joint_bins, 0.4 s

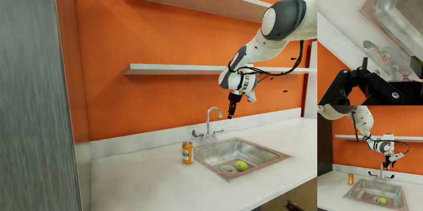R joints -26 31 -3 -96 13 150 -84, 685 -359 308, 38 -11 -92, -62 70 -34, 75. Camera -45 454 522, 91 -39 -13, -40 -92 -4

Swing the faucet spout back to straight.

136 141 130 148 124 129 137 218
